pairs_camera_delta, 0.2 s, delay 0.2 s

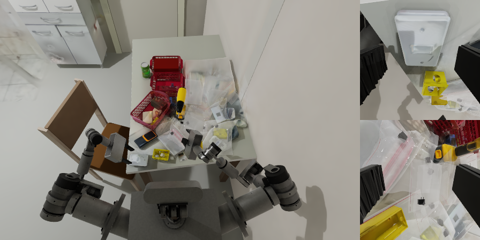R 41 101 1241, -25 -26 93, 26 -95 -20, 72. L -298 215 1245, 49 50 71, 6 -83 55, 72. Camera 1242, 1 -53 -85

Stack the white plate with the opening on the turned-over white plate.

R: position x=+0 y=+0 z=+0 rotation rx=+0.0 ry=-0.1 rz=+0.0 grip=+1 | L: position x=-17 y=-35 z=-49 rotation rx=+1.1 ry=+0.3 rz=+0.5
